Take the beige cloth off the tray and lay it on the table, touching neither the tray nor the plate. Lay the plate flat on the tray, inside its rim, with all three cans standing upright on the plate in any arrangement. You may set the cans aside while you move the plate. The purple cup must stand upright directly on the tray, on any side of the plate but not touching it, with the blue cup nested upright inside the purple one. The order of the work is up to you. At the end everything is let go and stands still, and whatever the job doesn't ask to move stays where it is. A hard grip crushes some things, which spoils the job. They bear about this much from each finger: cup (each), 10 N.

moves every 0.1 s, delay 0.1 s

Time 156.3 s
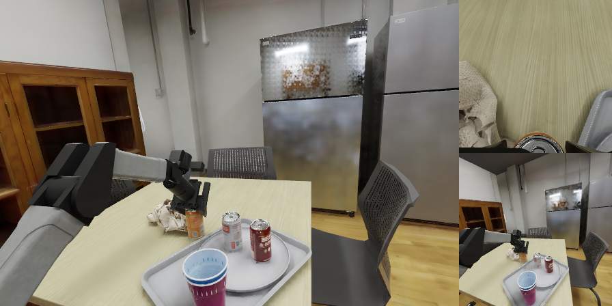C513 R467592434522571567595499469073

R501501501
R501501501
R501502501
R501502500
R500502500
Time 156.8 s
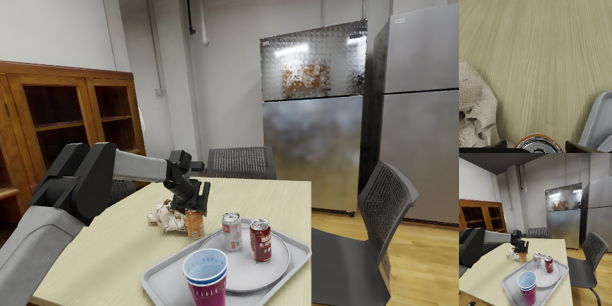C513 R467592434523570567595499469073

hold
hold
hold
R501500500501500500472
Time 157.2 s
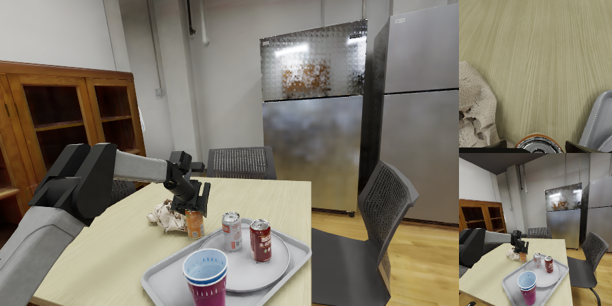C513 R467593434523571567595499469073

R500500500501500500472
R499501498499500500486
R499502497499500500491
R500502497499500500491
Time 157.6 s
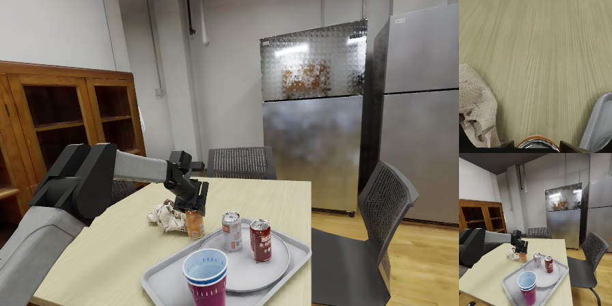C513 R467592435523570568595499469055

R500502497499500500491
R500496497
R499490497
R499471497
R499454497
R501437501
R504421509508500498490
R505427514511500497490
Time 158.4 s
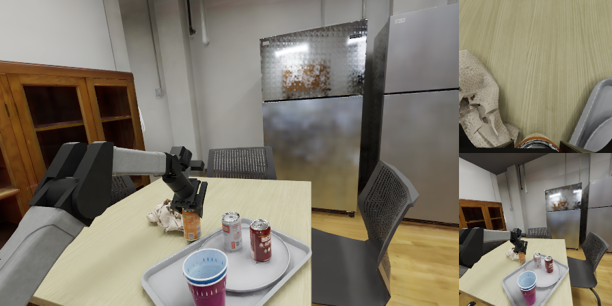C513 R465589429520577560595499469055

R509437502512502496490
R511449484508504497490
R509453477506504498490
R516447474508506498490
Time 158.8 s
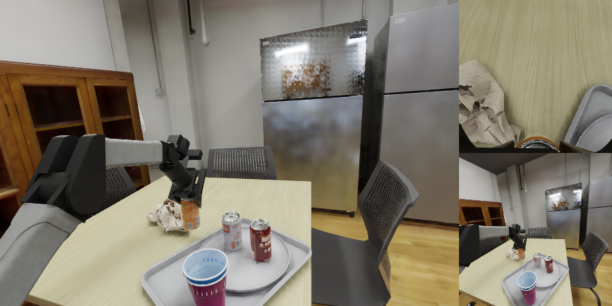C513 R465582428521576561595499469055

R522444470510509497490
R524446464509510497490
R526453462509510497490
R527461463508510496490
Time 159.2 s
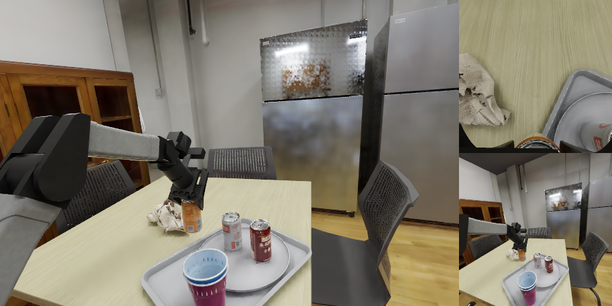C513 R470577417524576561593500463055

R527467462507510496490
R528473463506510497490
R530476465507511497490
R532477467507511496490
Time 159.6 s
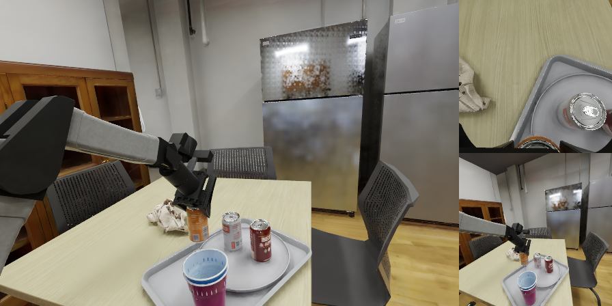C513 R477578404530576558589499455055

R534479470507510496490
R535482473507509496490
R537483476507508496490
R535488479506507496490
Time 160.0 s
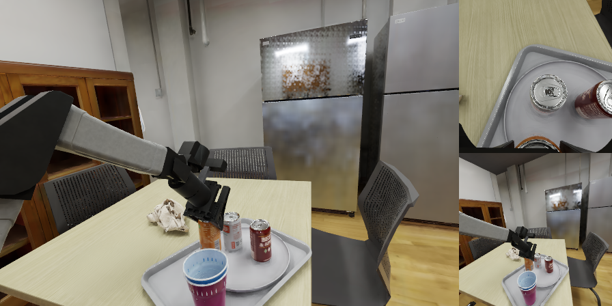C513 R487582393536575555584500446055

R531490485506506496490
R525491490506504496490
R516489495505502496490
R508495498503500497490
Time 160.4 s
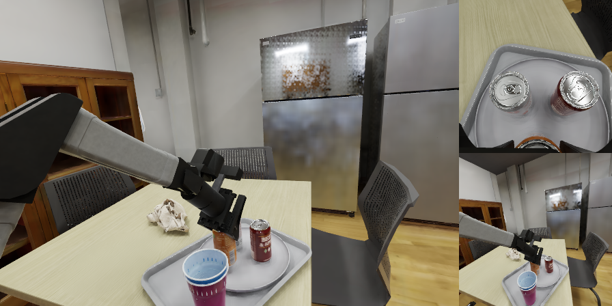C513 R496585387542573554580499439055

R504499501503499498490
R504502502503499498490
R503505501
R503507500
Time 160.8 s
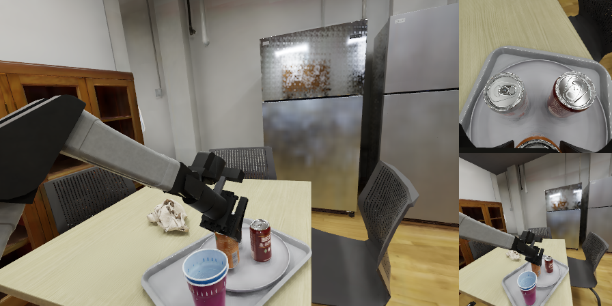C513 R497586387543571555579499439055

R502507499
R503506499
R503504500
R503504500
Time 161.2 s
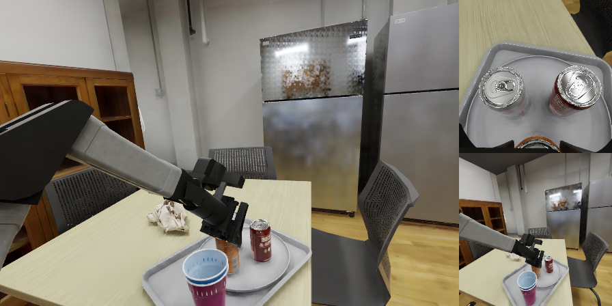C513 R497590387543571555579499439055

R503502500
R503500500
R503499500
R503499500
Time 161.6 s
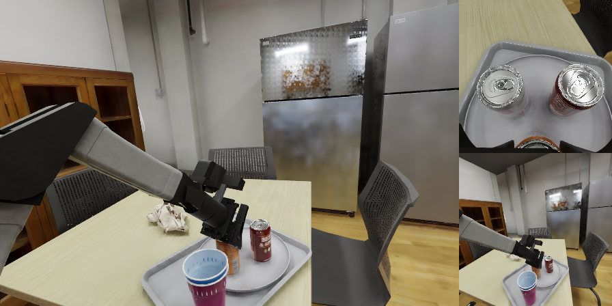C513 R497591387543571556579499439055

R503499500
R502499499
R502499499
hold
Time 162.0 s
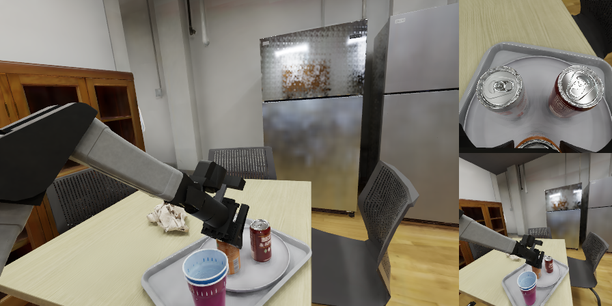C513 R498591387543571556580500440055

hold
hold
hold
R501499499500500499520
R501499499500500500520
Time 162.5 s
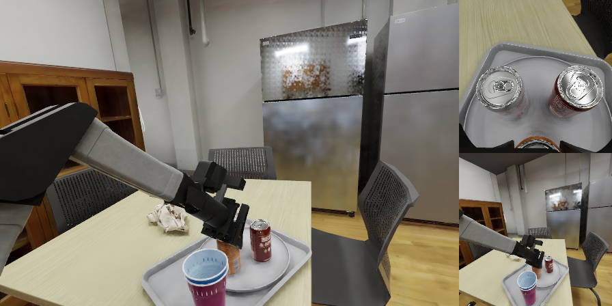C513 R498591387543570557580500440057

R499494498500500500515
R497489497
R494472495
R493453494
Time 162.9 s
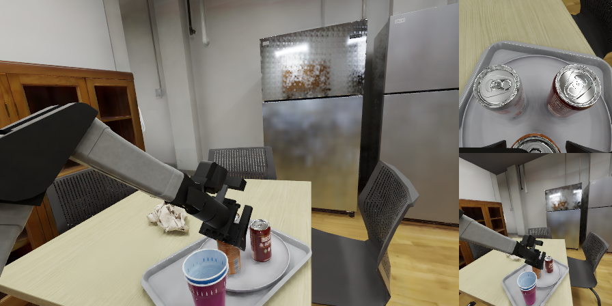C513 R497592386542572555580499440074

R494429495504500497500
R497412498507500495500
R502425505508500494500
R496431498508500494500
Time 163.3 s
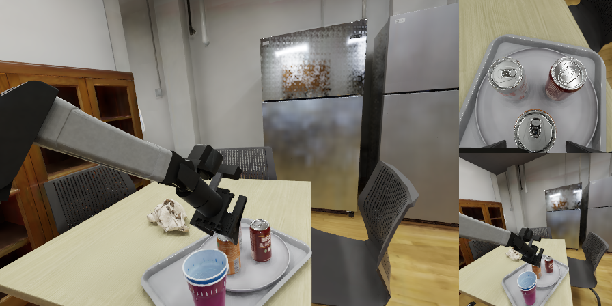C513 R494579381540575552580499440074

R487439484505500497500
R478441471503500498500
R474439467505500497500
R475450467504500497500
